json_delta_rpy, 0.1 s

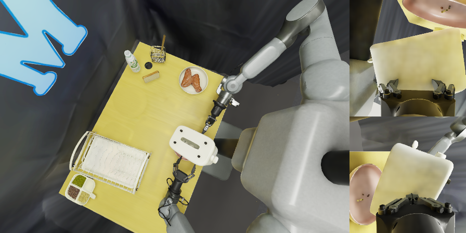R 233 10 199, 10 96 -28, 9 27 96, 0. L 247 163 198, -2 -99 12, 95 -6 -31, 80. Camera 364 87 953, 6 -14 -99, -91 -41 0

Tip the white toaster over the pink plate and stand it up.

{"right": {"position": {"x": 0.4, "y": -0.2, "z": 1.0}, "rotation": {"roll": 0.0, "pitch": 0.5, "yaw": -0.2}}, "left": {"position": {"x": 0.1, "y": 0.6, "z": 1.4}, "rotation": {"roll": -0.1, "pitch": 0.7, "yaw": 0.1}, "grip": 0.89}}
